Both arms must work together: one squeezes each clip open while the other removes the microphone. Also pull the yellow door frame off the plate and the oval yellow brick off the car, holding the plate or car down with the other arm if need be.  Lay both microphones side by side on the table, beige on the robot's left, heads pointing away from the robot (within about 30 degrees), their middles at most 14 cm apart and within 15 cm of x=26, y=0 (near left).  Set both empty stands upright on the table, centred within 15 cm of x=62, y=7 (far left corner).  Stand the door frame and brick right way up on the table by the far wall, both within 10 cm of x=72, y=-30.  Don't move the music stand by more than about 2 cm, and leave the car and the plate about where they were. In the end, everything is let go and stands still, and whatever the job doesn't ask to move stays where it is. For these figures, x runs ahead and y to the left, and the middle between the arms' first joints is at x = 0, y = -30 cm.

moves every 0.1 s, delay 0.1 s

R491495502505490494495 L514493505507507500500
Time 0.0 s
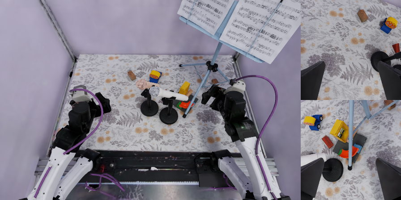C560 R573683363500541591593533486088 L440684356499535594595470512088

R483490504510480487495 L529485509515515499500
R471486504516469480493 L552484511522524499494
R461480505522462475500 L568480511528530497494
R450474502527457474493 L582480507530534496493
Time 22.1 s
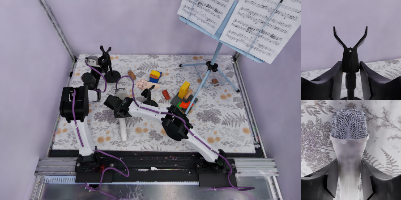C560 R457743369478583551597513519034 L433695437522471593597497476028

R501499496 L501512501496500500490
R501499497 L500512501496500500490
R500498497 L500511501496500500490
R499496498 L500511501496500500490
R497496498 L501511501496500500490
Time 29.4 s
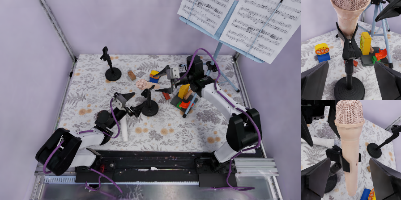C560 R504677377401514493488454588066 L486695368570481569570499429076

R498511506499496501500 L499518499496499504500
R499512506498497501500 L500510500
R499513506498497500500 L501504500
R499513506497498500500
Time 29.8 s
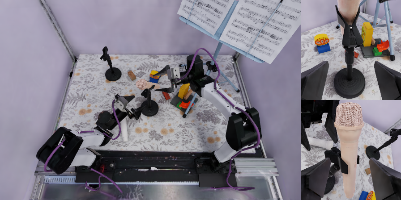C560 R504677377401512491487452587066 L486701367569487571571499430076

R499510504
R500504502
L500498500
R500498500 L500498500
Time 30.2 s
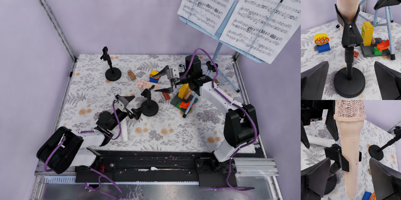C560 R503680378401512490485455588066 L486701367569487571571499430076

L500498500
L500498500
L500498500
L500498500
L500498500
R491499502501502500500 L504497507500499499500
R482497503501503501500 L508496514500497500500
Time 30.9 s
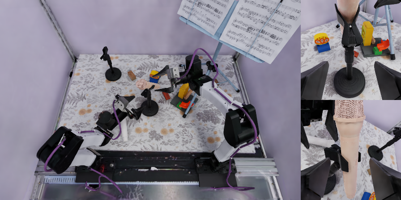C560 R503680378401512489485454588066 L486701367569488571571499430076

R475499502 L512493518500496500500
R472503499499502500500 L516484521502496499500
R474507498497501499500 L516480521503497498500
R478507498497501499500 L515484520502497499500
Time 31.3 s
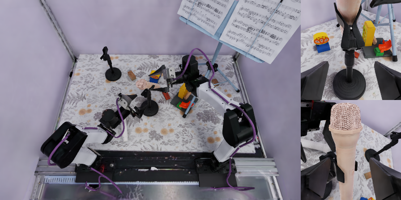C560 R498679378401511490486452586066 L489701370568489572572498431076

R483505499497501499500 L513489517
R486503498 L513490515
R490502499498501499494 L511489512
R493501500499501499494 L510489510
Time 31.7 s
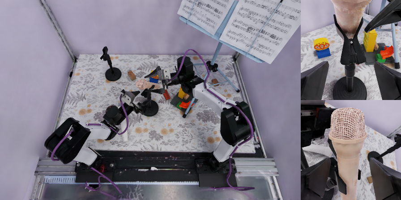C560 R494680377401511489485453587066 L493700374567488573573498432076

R495502501499501499486 L507491508501499500490
R495503500498501499490 L505492507501499500490
R495504500498501499493 L504493506501499500492
R496504500 L503493506
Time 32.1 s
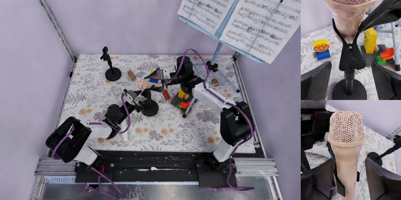C560 R493679377401511489485453587052 L494699375567488573574498432067

R496504500 L504492505
R497502500 L504492505
R499500500499501499491 L503493504501500499489
R500500500500501500491 L502496503500500500489
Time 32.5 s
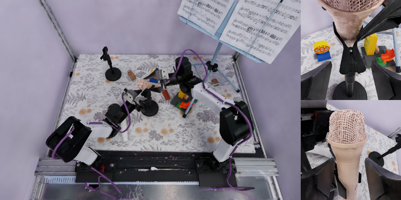C560 R492681377401512489485454588051 L494698376567487573574499433065

R500500500500501500493 L500500501499500500492
hold
hold
hold
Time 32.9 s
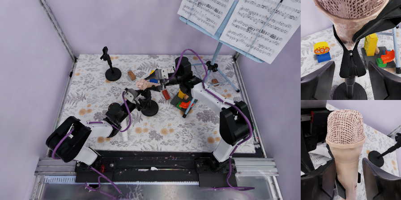C560 R492680378401512490486455588043 L495698377567488573574499433056

R501500499500499500460 L500499500500500499489
R501500498500499500460 L500498500501500499489
R501500499500499500466 L500499500501500499492
R501500499500499500466
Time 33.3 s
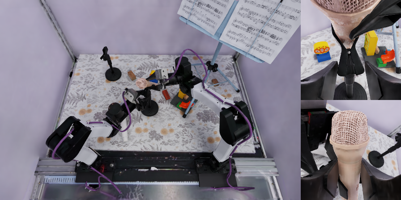C560 R492680378401512490486455588035 L495698377567488574574499433045

R501500499500499500466
L500498500
L499497500501500499460
L499498500501500500460
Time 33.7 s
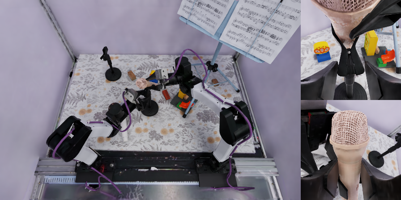C560 R492680378401512490486454588035 L495698377567488573574499433040

R500500498 L499499500500500500467
R500500497 L499498500500500499474
R500500497 L499498500500500499474
R500500497 L499498499500500499473
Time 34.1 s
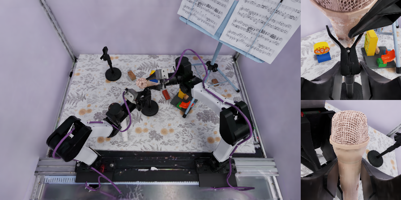C560 R492680378401512491486454588035 L495698377567487573574499433028

R500500497
R500500497
R500500497
R500500498
R499497495497500499490
R497495493495501498490
R494485488494501497490
R491475483493502496490
R488458476493501496490
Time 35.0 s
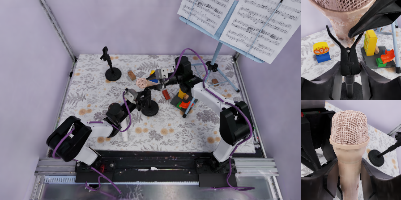C560 R492680378401513491486456589035 L495698376567487573573499432028

R485442470495499497490
R488430471497499499490
R496429482499501500490
R503437496501504500490 L499499501499499502490
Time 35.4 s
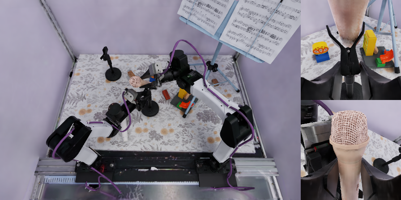C560 R486665370402515485480461590035 L495698376567487573573498432028

R505443503501504500490 L499499501498499503490
R505453511504505501490 L500491501499500502490
R503465518505505502490 L501484502502500500490
R502488520502506500490 L502485502
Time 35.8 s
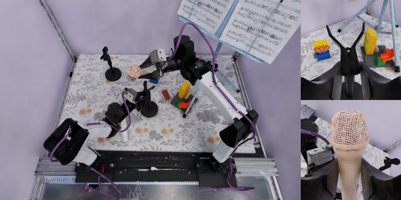C560 R487644367402511484480455587035 L494697376567490574574498433028

R502500520501506499490 L504485503503501499490
R502503517501506499490 L504485504503501499490
R502500515502506500490 L504485504504501499490
R502497515503506501490 L505486504504501499490
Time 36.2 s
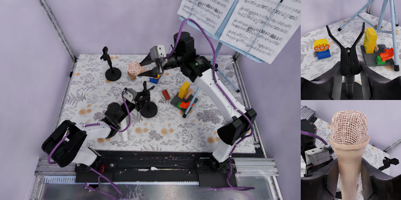C560 R487643368402512484480457588035 L494697375567491574574498433028

R502497515504506501490 L505486504504501499490
R502497514504506501490 L505486503504501498490
R501497512503505501490 L504486503504501498490
R499497509503503501490 L503487502504501498490
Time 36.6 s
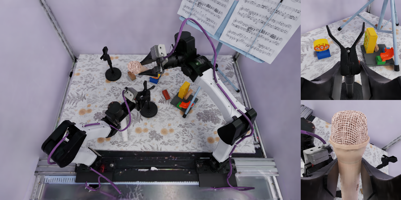C560 R487643370402512487483456588035 L494697376567492574574497433028

R499498506 L502487502505501498490
R499499503 L502489501504501498490
L501492500503500498490
L501493499503500498490
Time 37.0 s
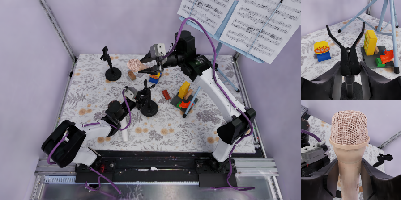C560 R487642372401512489485455588035 L495695377567491574574498433028

L500494500503500499490
L499495500
L500496500
hold
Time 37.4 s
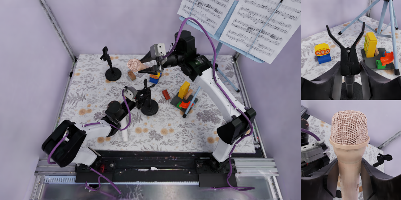C560 R487642372401512489485454588035 L495694377566488574574498433028

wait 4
L493501498500503501490
L486501495500507502490
L471496507500506501490
L456491520499503501490
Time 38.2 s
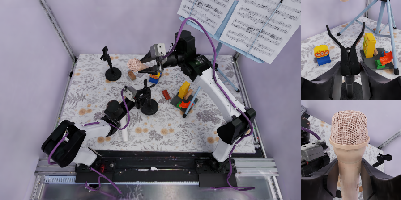C560 R487642372401512489485454588035 L493693377569487571572500431028

R497506506493510497490 L449490533498498500490
R495513514486520494490 L451489540497497500490
R487522517478531491490 L454488540497498500490
R481531516473538489490 L455493539496498500490
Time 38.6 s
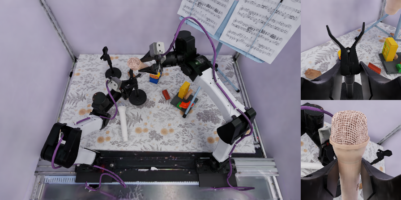C560 R487643375401514497492459591035 L475686389563483576577503436028

R470542508469541489490 L449503537494498500490
R465552506467543490490 L443509536492497500490
R462562505467545491490 L436513534491496499490
R459574506467547491490 L432511533492494499490
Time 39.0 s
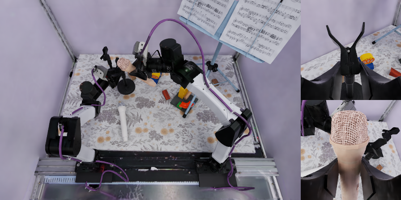C560 R477650374406524523519480596035 L457682403558482579581504442028

R457585505468549492490 L433510529493494498490
R457587502470550494490 L435510527494494498490
R460581498475551498490 L437512525494495497490
R462573495479552502490 L437513523494495497490
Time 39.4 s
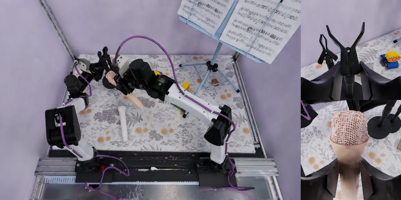C560 R461674370423544546553504585035 L434682413550484585586504450028

R465566492485553506490 L437512522494496497490
R466565490488553509490 L436512521495496497490
R472566488492551510490 L436513521495495496490
R477566488494548510490 L436516521495494496490
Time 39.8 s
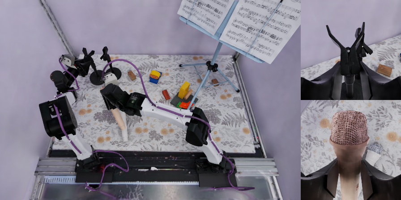C560 R447697365446554565582517554035 L413684421545484588589504456028

R481556488497537508490 L446517518495495496490
R480544488500526506490 L455517515496495496490
R487533494502516505490 L474519510497497496490
R492527500504511506490 L489521506497498496490
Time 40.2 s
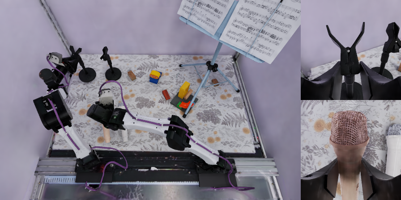C560 R437716359463556574593524527035 L395686427539483591592505461028

R498529508504508503490 L497524504496499496490
R497535514504506500490 L499526503495499495490
R495538515504505499490 L499526503495499495490
R496542518503505498490 L499527502494499495490
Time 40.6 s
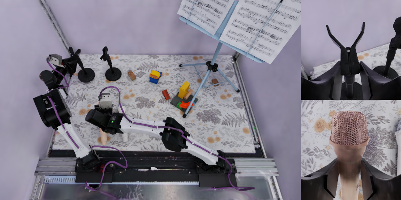C560 R434723359464555575593528524035 L393690429539482591592506462028

R496536517503505498490 L500526502493499495490
R497534513503505497490 L501524501493499494490
R499533510503504497490 L501520500493499495490
R500532507503504496490 L501517500494499495490
